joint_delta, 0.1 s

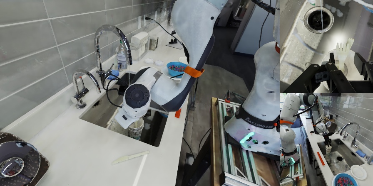R joints 23 28 -1 -131 -63 141 -35, 486 98 168, 22 -52 -83, -92 -39 0, 40. Camera 302 552 685, 28 -75 -60, -92 -39 6

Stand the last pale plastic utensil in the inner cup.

R500498501500500500500499
